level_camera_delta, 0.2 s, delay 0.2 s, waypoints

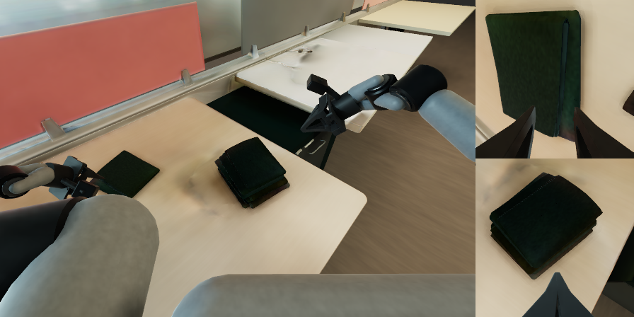R 175 350 468, -69 71 16, 23 0 97, 0. L -420 477 394, 27 84 47, -43 55 -72, 33. Base. Camera 546, -2 70 71, 100 2 0

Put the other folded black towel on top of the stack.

R500500500500500500500 L495504498500500500501 B500500501
